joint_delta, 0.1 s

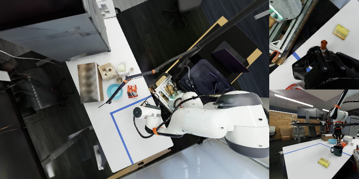R joints -18 -8 -21 -159 13 128 17, 135 240 167, -41 -18 -90, -43 90 1, 17. Camera 377 223 1081, 3 -2 -100, -70 -71 0

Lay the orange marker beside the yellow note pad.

R490467500477477497521483
